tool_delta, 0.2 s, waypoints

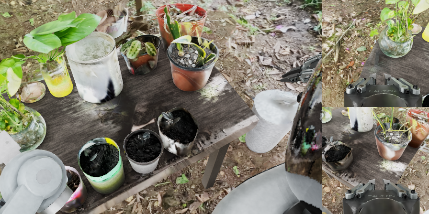R 362 610 564, -59 74 33, 48 0 88, 18. L -340 651 290, -48 78 40, 63 0 77, 17. Camera 863, 0 80 60, 100 0 0

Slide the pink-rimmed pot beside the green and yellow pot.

R500499501500502500500 L503500500500500500501
